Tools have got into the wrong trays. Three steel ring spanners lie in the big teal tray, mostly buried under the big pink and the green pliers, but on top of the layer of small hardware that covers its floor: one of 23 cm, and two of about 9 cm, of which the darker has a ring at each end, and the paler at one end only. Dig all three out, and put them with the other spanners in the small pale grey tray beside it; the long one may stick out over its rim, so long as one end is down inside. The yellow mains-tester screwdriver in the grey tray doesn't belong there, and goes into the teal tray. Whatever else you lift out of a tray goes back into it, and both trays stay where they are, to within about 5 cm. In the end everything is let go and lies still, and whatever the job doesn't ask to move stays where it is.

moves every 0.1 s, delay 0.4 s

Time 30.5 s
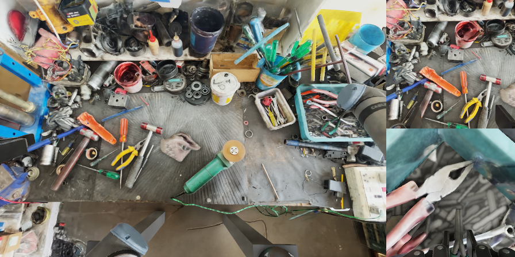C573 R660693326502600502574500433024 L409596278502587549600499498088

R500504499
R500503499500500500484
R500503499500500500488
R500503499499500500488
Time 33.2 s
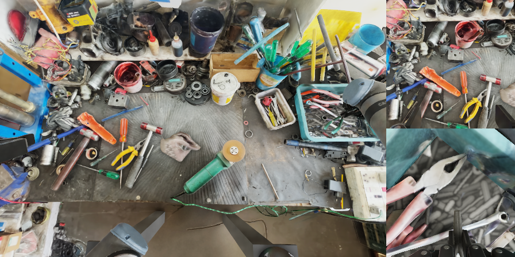C573 R659690324499600498570500428012 L409596278502587549600499498088

hold
R499502500500501501490
R498502498500505501490
R495504495500510501490
R493506491500517501490
R490507487500524501490
R487508484500530502490
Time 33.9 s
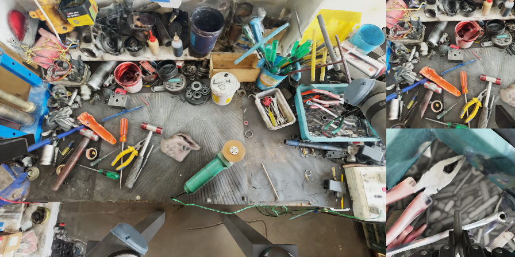C573 R659689324499600499569500428012 L409596278502587549600499498088

R484509482500535502490
R482510480500539503490
R481510478500541503490
R481510477499543503490
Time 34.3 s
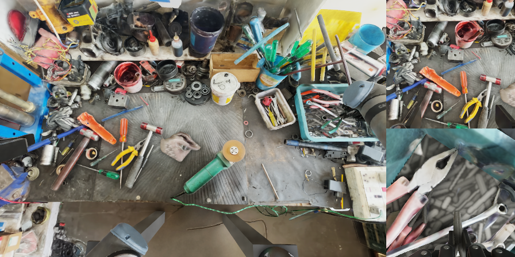C573 R658690322498600499560501420012 L409596278502587549600499498088

R481510477499542503490
R481510477499541503490
R482509479499538503490
R484508481499533503490
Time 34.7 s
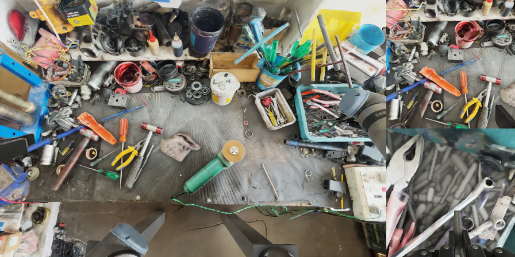C573 R654692317495600500532502405012 L409596278502587549600499498088

R487507484499527502490
R490505488499520502490
R493503492499513501490
R495502496499507501490
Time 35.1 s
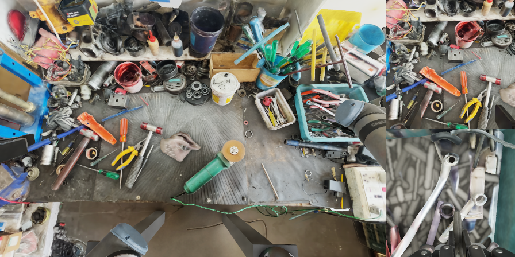C573 R650695312493600501498501400012 L409596278502587549600499498088

R497501498500504500490
R498501499
hold
hold
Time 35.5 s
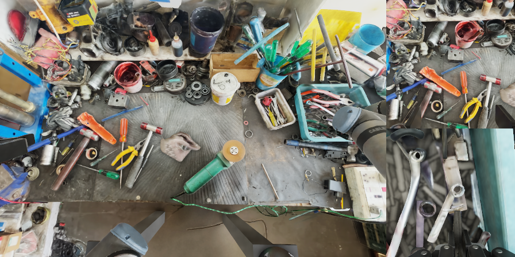C573 R647696309492600502480500402012 L409596278502587549600499498088

hold
hold
hold
hold
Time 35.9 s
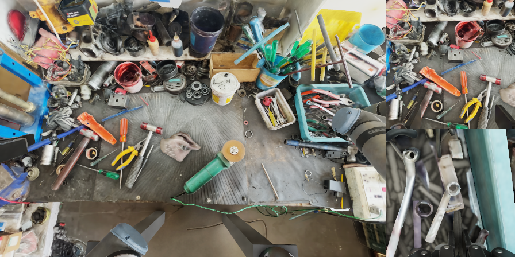C573 R647696308491600502477500403012 L409596278502587549600499498088

hold
R500500500500500501514
R499500500500500501512
R499500500500500501512
R500500500500500500512
R500495500500500500510
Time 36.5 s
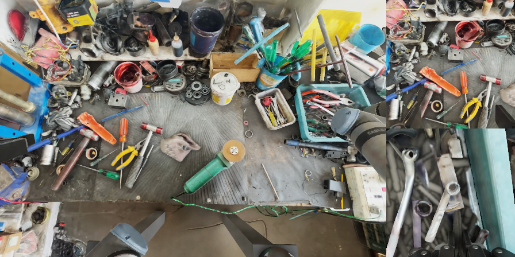C573 R647696308492600502477500403012 L409596278502587549600499498088

R500489500
R500486500
R502482501
R504480501
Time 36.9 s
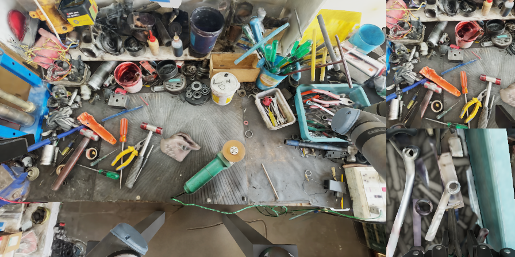C573 R646696308491600502477500403025 L409596278502587549600499498088

R505481501
R504486501
R503490501
R501495501
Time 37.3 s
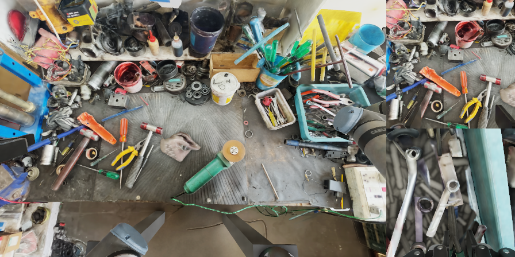C573 R646693308491600502477500403023 L409596278502587549600499498088

R501497500
hold
R504499500498503499500
R512500500494511498500
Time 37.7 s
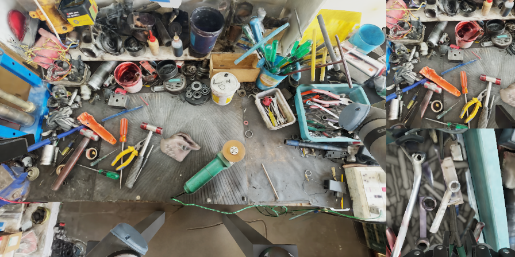C573 R647690309491600502477500403023 L409596278502587549600499498088

R523500499490521496500
R533501497485531494500
R540501496482537492500
R541500495482537491500
R534500495485531492500
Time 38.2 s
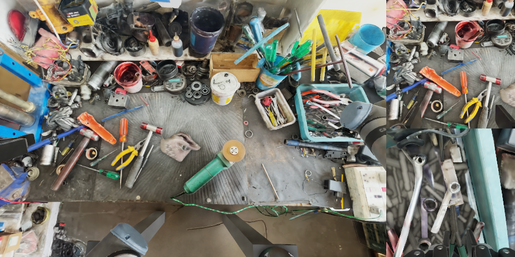C573 R648689309492600501474499403023 L409596278502587549600499498088

R524500496490522494500
R514501497494513496500
R508502498496507498500
R504502499498503499500
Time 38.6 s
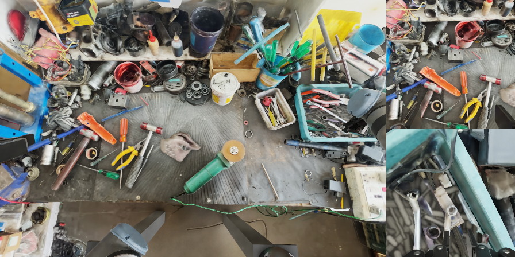C573 R657689308496599490449489415023 L409596278502587549600499498088

R502502499
R501502499
R500502499
hold
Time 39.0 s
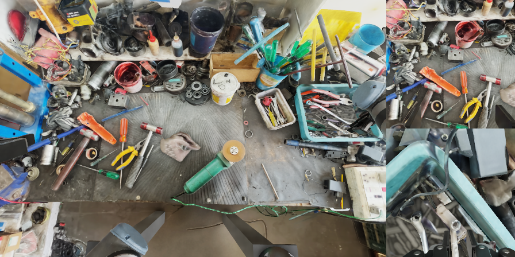C573 R662688307498599483437486424023 L409596278502587549600499498088

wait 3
R500506499
R500512499
R500517498
R501521497
R501523497
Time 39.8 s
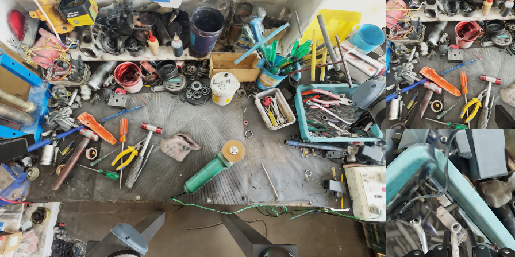C573 R662689307498598483436485424023 L409596278502587549600499498088

R501518497
R501515498
R500511498
R500508499
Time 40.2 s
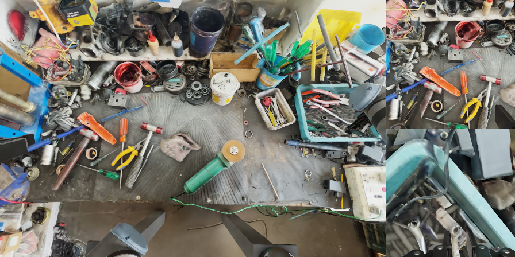C573 R662692307498598483436486424023 L409596278502587549600499498088

R500506499
R500504499500501499476
R500503500500501499476
R500501500500501499476
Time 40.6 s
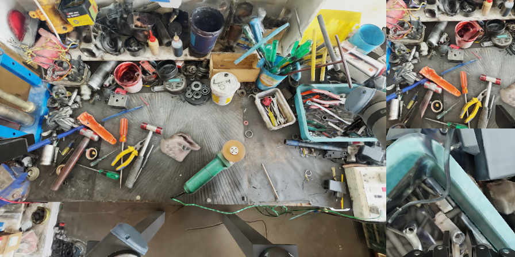C573 R662696306498598483436486424023 L409596278502587549600499498088

hold
R499499500500500500483
R499499500500500500483
R499499500500500500483
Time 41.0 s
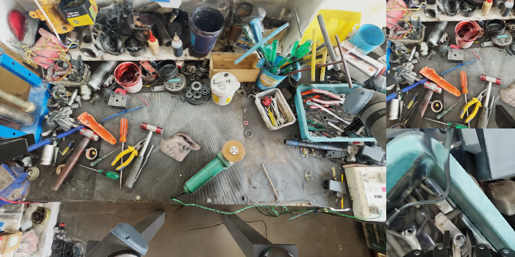C573 R662697306499599483436486425020 L409596278502587549600499498088

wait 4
R499493500
R500487501
R500481501
R500478503
R499476502504500500490
R497475500507500500490
R496475498510500499490
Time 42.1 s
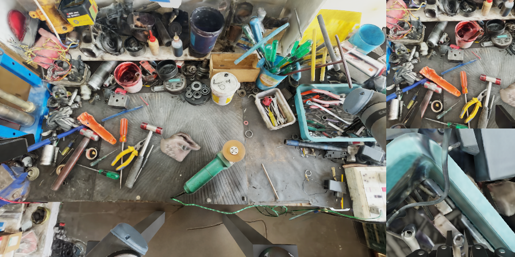C573 R662697306499598483436486425017 L409596278502587549600499498088

R496480497509500499490
R496480496510500499490
R496480496511500499490
R495478496513500499490
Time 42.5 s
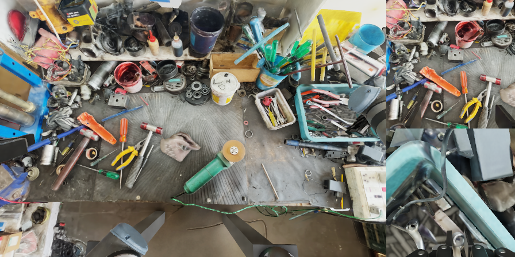C573 R662692306499599485436488425017 L409596278502587549600499498088

R496482497510500499490
R497486498508500499490
R498491499505500500490
R499494499
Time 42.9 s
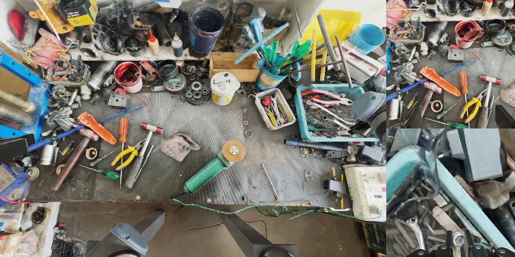C573 R661687305500600493435494424017 L409596278502587549600499498088

R500496500
R500497500
R500497500
R500498500
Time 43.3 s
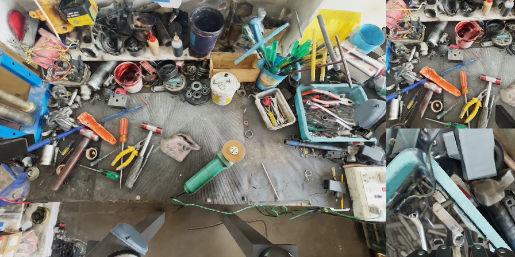C573 R660684304500600500435500424017 L409596278502587549600499498088

hold
hold
hold
hold
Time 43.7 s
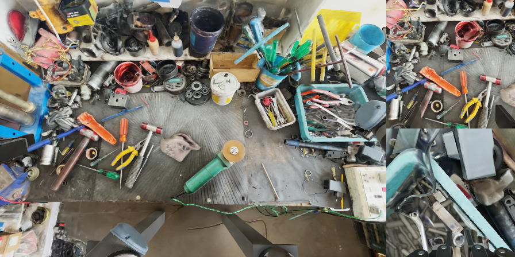C573 R660683304500600501435501424017 L409596278502587549600499498088

R498501502
R490501505500503500490
R478500510502507500490
R463500516503511500490
R447499520505515501490
R434498523507519502490
R422497524508522503490
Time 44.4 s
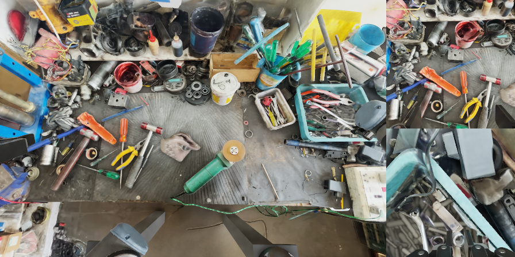C573 R659683305500600501435501424017 L409596278502587549600499498088

R413497523509524504490
R408497521509526506490
R405496517509527507490
R405496513508526508490
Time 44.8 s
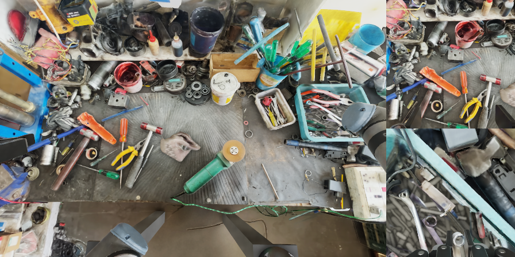C573 R651683308500600504428503431017 L409596278502587549600499498088

R409496508507525509490
R416497504506523509490
R426497501505520509490
R439498499504517508490
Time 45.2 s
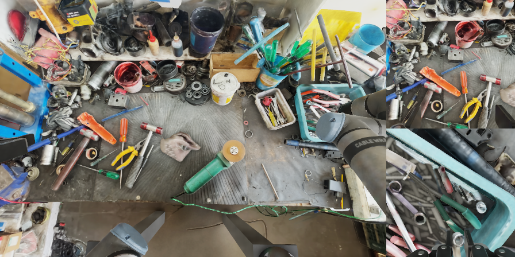C573 R627682314497599513414504449017 L409596278502587549600499498088

R455498499503512506490
R471499499502508504490
R483499499501504502490
R491500500
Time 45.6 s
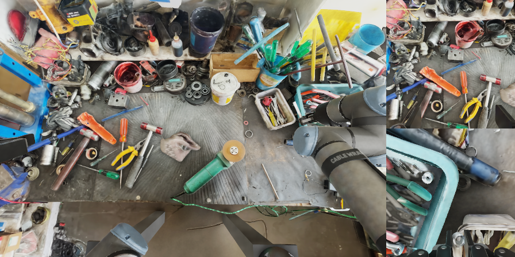C573 R607681316493598519405500467017 L409596278502587549600499498088

R495500500
R497500500
hold
hold
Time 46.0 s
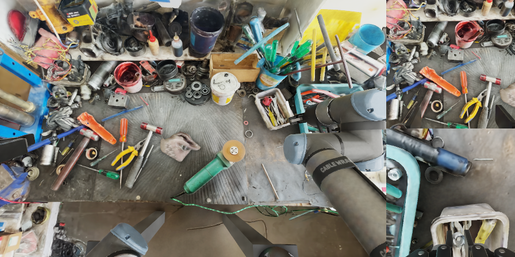C573 R599681315491597521403497475017 L409596278502587549600499498088

hold
hold
hold
hold
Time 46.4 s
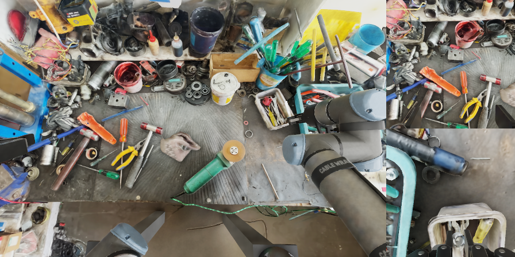C573 R598681315491597521403497476017 L409596278502587549600499498088

R499505503498500501490
R498509507497500501490
R497514510495500501490
R497518512494500501490
R496519513493501501490
R497516511494501501490
R497516511494501501490
R496517512494500501490
